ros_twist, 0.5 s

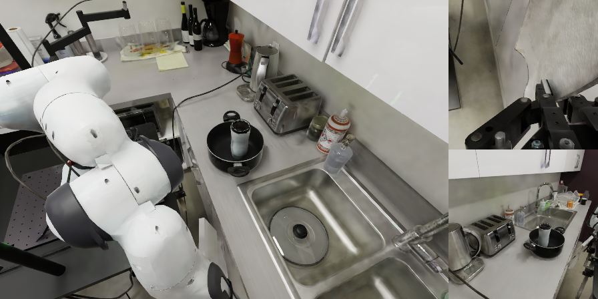R 229 -398 -187, 39 56 -73, 92 -23 31, 12. Camera 204 -548 733, 26 61 -75, 92 -39 0

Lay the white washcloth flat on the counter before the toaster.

twist: {linear: {x: -0.007, y: -0.008, z: 0.021}, angular: {x: -0.01, y: 0.04, z: 0.02}}
gripper: {position: 0.000}
